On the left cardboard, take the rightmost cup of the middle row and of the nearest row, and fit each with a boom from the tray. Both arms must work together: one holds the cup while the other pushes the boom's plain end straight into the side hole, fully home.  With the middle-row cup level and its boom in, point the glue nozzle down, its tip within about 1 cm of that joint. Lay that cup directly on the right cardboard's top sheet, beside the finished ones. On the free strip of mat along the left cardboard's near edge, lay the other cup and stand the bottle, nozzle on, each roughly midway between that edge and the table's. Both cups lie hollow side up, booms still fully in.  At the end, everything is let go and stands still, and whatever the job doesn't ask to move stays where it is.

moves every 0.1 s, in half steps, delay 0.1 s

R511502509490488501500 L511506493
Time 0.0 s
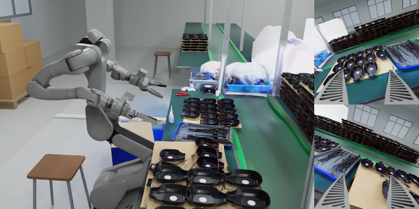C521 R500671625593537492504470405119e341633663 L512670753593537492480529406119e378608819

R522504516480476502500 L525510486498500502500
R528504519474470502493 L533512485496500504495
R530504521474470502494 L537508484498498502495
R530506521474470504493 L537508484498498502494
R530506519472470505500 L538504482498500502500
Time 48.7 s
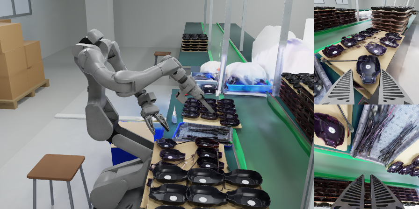C521 R575667653566574511484500599016e463618590 L506686631543555428415499448076e463656772

L525476556498492498500e497484549
L528480560498492498500e497480553
L538482563500490498500
L534488563500490500500
L530498563500490500500
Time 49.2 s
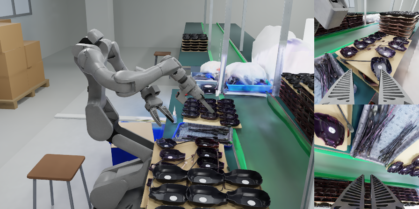C521 R575667653566574511484500599016e463618590 L514680645549553431419499442076e461652783

L528504566500490500500
L524508562500490502500
Re499490494 L524508562502490504500
Re499490494 L522508562502490504500
R504492498 L526506566502490502500
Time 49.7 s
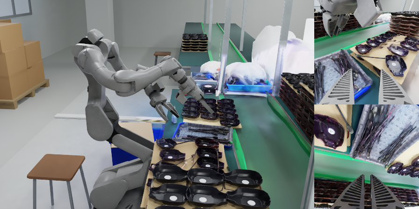C521 R575667653566574511484500599016e463618590 L522680660555553436425499434076e456648794

L526508566500490502500
L524508562500492502500
L524508562500490502500
L524508562500490502500
L522508560500492504500
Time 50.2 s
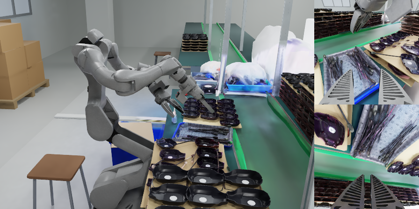C521 R576666653566574511484500599016e463617589 L531680676561553441431500428076e451643803

L524510562500492504500
L526510564502490502500
L524510564502490502500e472482523
L524510562500490504500
L524512562500490504500
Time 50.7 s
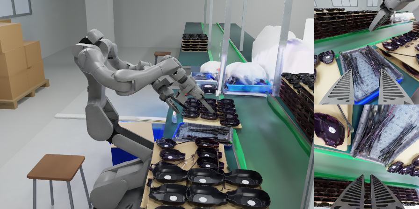C521 R575667653566574511484500599016e463617589 L539680693566554448438500422076e444636812

L524512560500490504500
L524510560500490502500
L524510562500490502500
L522512564500490504500
R485522509503512510500 L514514565500488504500
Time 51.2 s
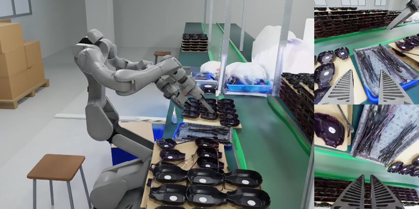C521 R575667653566574511484500599016e463617590 L547681709570555454446500416076e438631816

R470542519504526522500 L508516564500486504500
R466550525502530524500e538498539 L496522565501486506500
R469548529502530524500e538490539 L493522569503484506500
R474534525502530522500 L487526570503482506500
R472536527502530522500 L484526568501482506500
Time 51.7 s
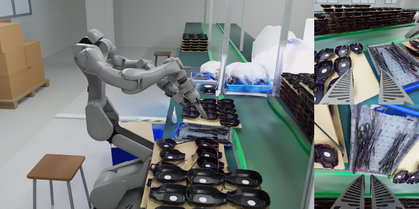C521 R567678658552585499506497600016e469616597 L550683726574557464456500410076e431626820

R468546527502530522500 L482526568501482506500
R482526524502532518500 L482526568501482506500
R482528524502530518500e536452539 L482532560501484506500
R482532524502526516500 L483538554501484506500
R488534521501518508500 L486544546500486502500
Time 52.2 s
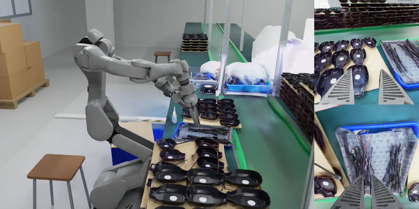C521 R558692663531594490533499594016e478608605 L547689742577559475470500405076e422626821

R485542515501510506500e510492517 L491542535500490500500
R483544510501504506500e507488511 L488540519498494502500
R503512508 L491524509
R501510506 L494520505
R496518504e504482504 L494522505
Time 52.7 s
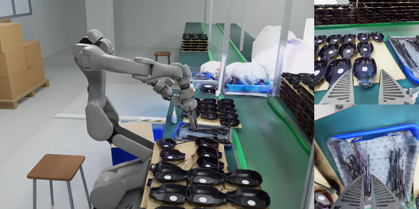C521 R555699666527596489539500592016e480607609 L545696749578560481476500403076e417628821

R494524505e507474505 L494524505500498502500
R505506508 L494520503
R503504506 L499512506
R498510504 L501510508
R498512502e507472507 L496514502
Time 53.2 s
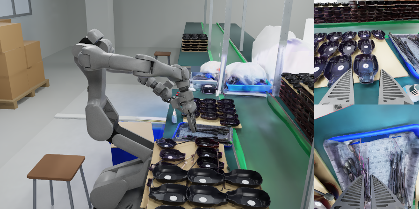C521 R554703667527596489539500592016e481604610 L545700750578560481476500403076e416629820

R496514502e509466509 L496512500498498500500
R511494505 L496512500
R507498505 L496510500
L496506500
Re503490506 L498504500
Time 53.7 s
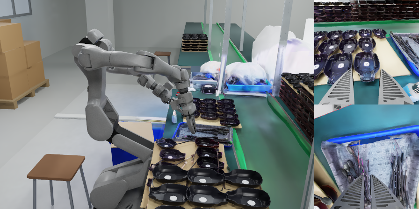C521 R553706667527596489539500592016e482600611 L544702750578560482477500403076e415630820

Re502490504
R504496502
hold
hold
R500510502500502500500 L504512496500498500500
R500520502500504500500 L508522495
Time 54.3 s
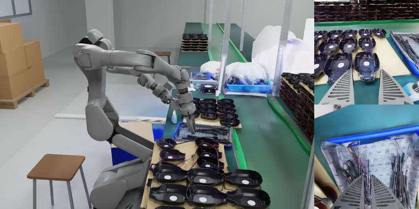C521 R553706667526596489539500592016e482599611 L544703751578560482478499403076e415630820

R498524502 L516516500502494500500
R498518500e505490510 L514506503
R498516498498502500500e505484510 L512502503
R502506500 L507510505
R502508500 L506510503
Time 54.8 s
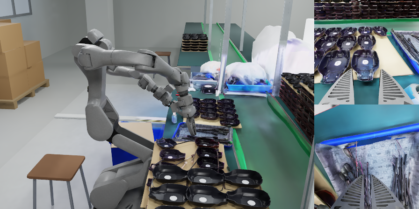C521 R553710668526596488541500591016e483599613 L546707749578560483479499402076e418633818

R500512498 L508508501
R496510496 L506502501
R494512497e502488504 L506502499
R496514496e503486506 L506506497
R500508500 L506506499
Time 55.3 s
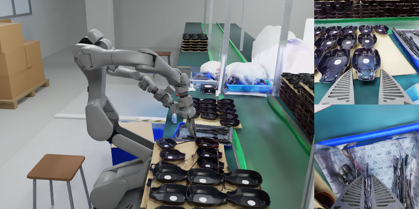C521 R553712668526596488542500591016e483598614 L546710749578561484480500402076e418634818

R500506496 L506502499
R498504496 L504500500
R496504496 L504498500
R496504496 L502496500
R495504494500502500483 L502496500500500498460
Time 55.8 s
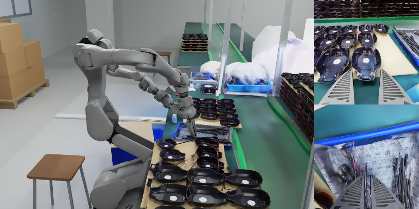C521 R554712668527596488542500591016e484598615 L547711749578561484480500402076e419635817

R496504496500502500483 L502498500500500498460
L500500500500500500460
L498502500500500500460
L498502500500500500460
hold
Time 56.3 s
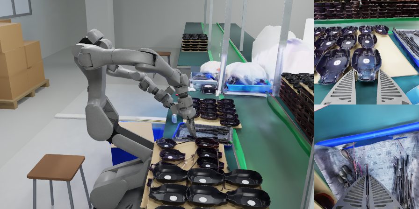C521 R554713668527596488542500591003e484598615 L547710749578560484480500402063e419635817

hold
hold
hold
R500476500 L500486500
R500450500 L498472500
R506436503500496500497 L496466500502502500490
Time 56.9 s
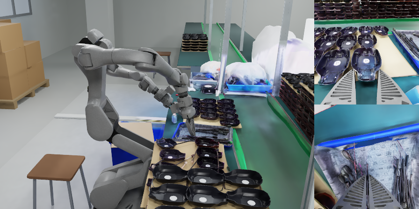C521 R553711667526596487543500590003e484596614 L547708749579559484480500402063e418634818

R509432511500494498497 L494470503
R512436525500488496497 L494470505502502500490
R518440538499482494497 L494470505504502500490
R521444548499474492497e504456518 L492476501504506498490
R523444554499472490497e504456520 L492478503506508497490
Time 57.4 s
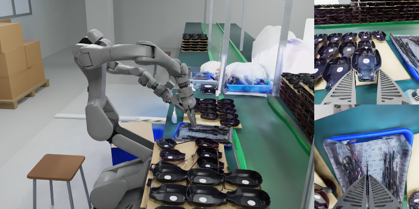C521 R555697672529595490534499594003e484588614 L547700749579559483478501403063e417631819

R525444554497472490497 L492484501506510495490
R525446556497470488497 L492486499507512493490
R526444560499470488497 L492492499509514491490
R522446558499472490497 L492494499509516491490
R524446558499472490497 L492494501509516491490
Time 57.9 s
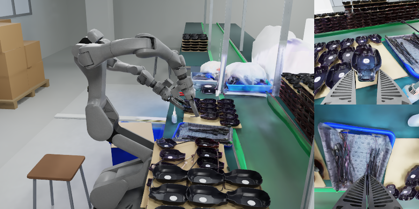C521 R560685685538592497511499599003e485580619 L546695749581555478468509406063e415625822

R526446558499470490497 L492496503509516491490
R524446558499472490497 L490498501509516491490
R523446556499472490497 L492498501509516491490
R520456562499472490497 L492496501509516491490
R516464565497474490497 L492494503509514491490
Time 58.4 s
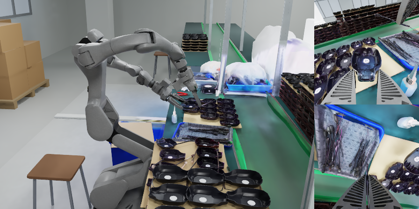C521 R565674699545589506487500599003e485576624 L544693749582549470456519412063e412619824

R509476571497476492497 L492496503509514491490
R507482576499476492497e510516537 L492496501509516491490
R505488578499476492497e510522537 L494494501509516491490
R501498574499478494497 L494494503509514491490
R502496578497478494497 L492492503507512493490
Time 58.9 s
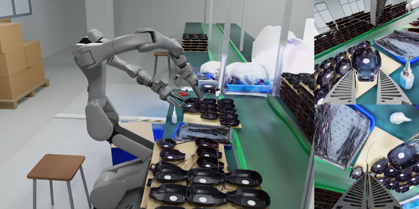C521 R568669714549586514469503595003e487577631 L543691748581545463448529420063e410615825

R502492578497478494497 L492490501505512493490
R502492578499476494497 L492490501505510493490
R502494578499476494497 L492488503505508493490
R502494578499478492497 L490486503506508495490
R500492578497478492497 L490488503506508495490
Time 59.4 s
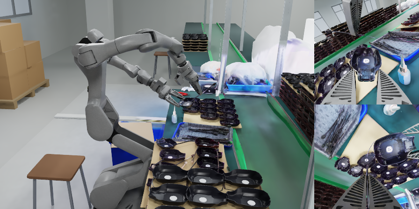C521 R569667734550583523450506587003e487579644 L541688748580542457442538428063e407612825

R499494576497478494497e497528553 L492490501504508496490
R501494568499480494497e496530547 L494492503502506496490
R496506545500486498497 L498492504
R493508537500486498497 L498494502502502498490
R493506535498486496497 L498494502
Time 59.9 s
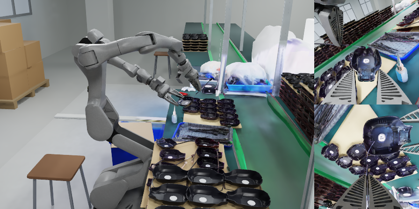C521 R570666749550581531438509578003e486583654 L539686749579541454439541432063e405611825

R494510525498490496497 L500494500
R493514513498492498497 L500496500
R492518505500494498497 L502496500
R492516505500494498497e505522489 L502496500
R498512500e503522492 L502496500
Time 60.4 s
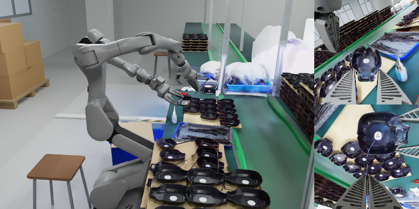C521 R568668754550580534432511572003e486584656 L539686749579541454439542433063e405611825

R494514497
R493510495500498498497
R496506496
R498506498
R500504498
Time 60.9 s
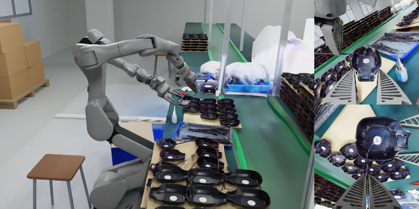C521 R566671753549580535431512571003e487587653 L539686749579541454439542433063e405611825

hold
R504500498
R506498499
R506498499
hold
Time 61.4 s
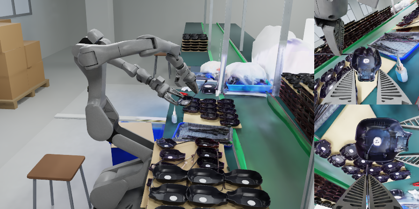C521 R566672753550579535431512571003e487587652 L539686749579541454439542433063e405611825

hold
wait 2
R496498498500498500497
R491498495502498502497
R491500493
R495498494
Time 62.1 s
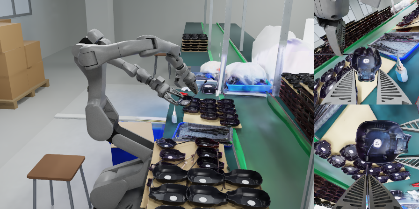C521 R565672752549580535430512570003e487587651 L539686749579541454439542433063e405611825

R495500494
R495500494
R495500494
R495500494
R495502492
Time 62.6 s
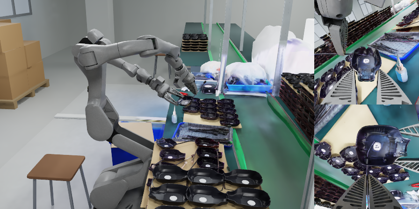C521 R564673751549580536430511570003e488587649 L539686749579541454439542433063e405611825

R495502492
R498502496
R498502496
R498502496
R498502496
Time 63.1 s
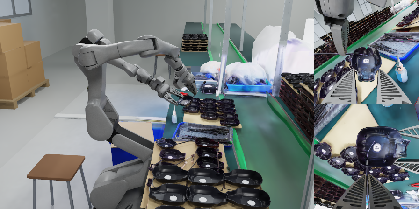C521 R563673750549579536430511571003e488587647 L539686748579541454439542433063e405611825

R498502498
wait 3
R500500500
R502498500
hold
R502498498
hold
R502498496
hold
R500500498
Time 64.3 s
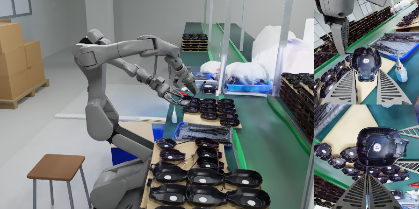C521 R563672750549579536430511571003e488586647 L539686748579541454439542433063e405611825

R500502500
R498504500
hold
hold
hold
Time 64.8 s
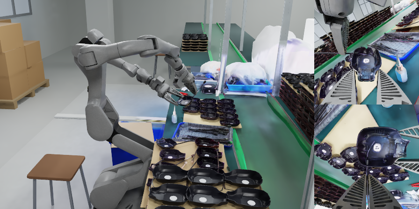C521 R563672750549579536430511571003e488586647 L539686748579541454439542433063e405611825

hold
R500502500
R502502502
R502502502
R502502500
R502502500
R504502498
R502502498
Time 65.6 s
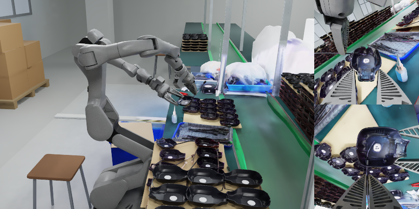C521 R563673750549579536430511571003e488587647 L539686749579541454439542433063e405611825

R500500498
hold
R498498498
hold
hold
hold
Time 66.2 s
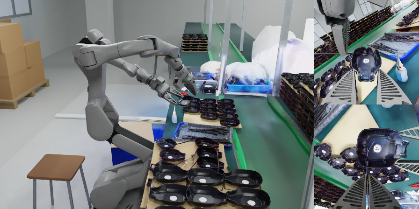C521 R563673749549579536430511571003e488587647 L539686749579541454439542433063e405611825

hold
R498500496
R493502493
R496500496
R498500496
R498500496
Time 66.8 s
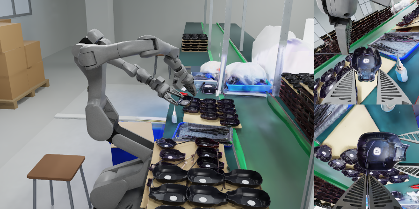C521 R562674748549580536430511570003e488587645 L539686749579541454439542433063e405611825

R498500496
R496502496
R495504494
R493506493
R498502498
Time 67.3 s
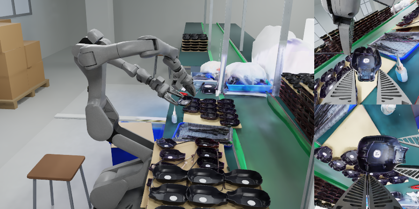C521 R561674747549579536430511570003e488587643 L539686749579541454439542433063e405611825

hold
hold
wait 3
R500502502
R502500504
R502500504500498500515
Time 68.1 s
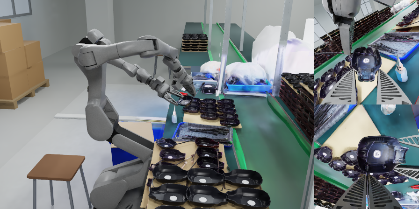C521 R561674747549579536430511571003e488587643 L539686749579541454439542433063e405611825

R500498502500498500515
R500498500500498498512
R504496500
R508496499
R510494499
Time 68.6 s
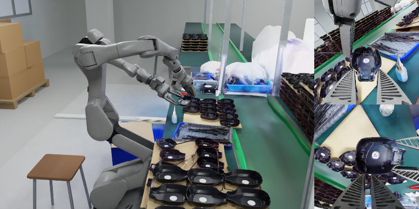C521 R560675747548580537429511570016e488587643 L539686749579541454439542433063e405611825

R506496499
R495484494
R487474489
R485464489 L487508507494488505490
R485460489 L473518517489474509490
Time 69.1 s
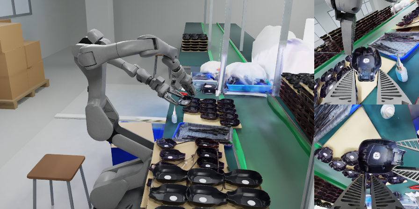C521 R559673745549580536429512570016e488585640 L539685749580540455440542432063e404611825

R492468475 L462534522485466515490
R498476458 L462536520484466518490
R501480450 L463536516483468516490
R503480447 L463536516483468516490
R503484447 L469534509485468515490
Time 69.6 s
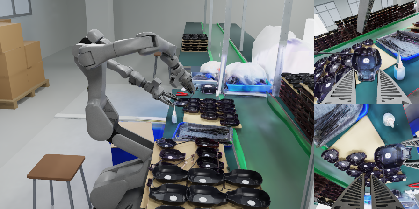C521 R557667737549579537429511570016e487581631 L531691753585545472458526413063e396617822

R503486445e491500451 L472534501485468513490
R501486446e489502451 L475534494485468513490
R499486448 L477534494483466514490
R499486448 L479532494485468511490
R501482452 L483530494485472509490
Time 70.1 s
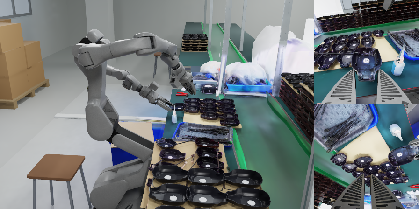C521 R557665726549579537429511570016e485580621 L525700754585552489480512403063e392627818

R501488466 L491520495491482507490
R500494484 L494520497494488505490
R499498494 L491526495494490505490
L492526499494490505490
L498516500496494502490
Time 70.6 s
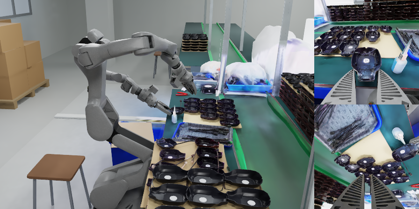C521 R557662720549579537430511570016e483579615 L521707753582557499497503400063e391638811

L500514498
L498516498
L498514498
L500512496e493512489
L499514494e493512487
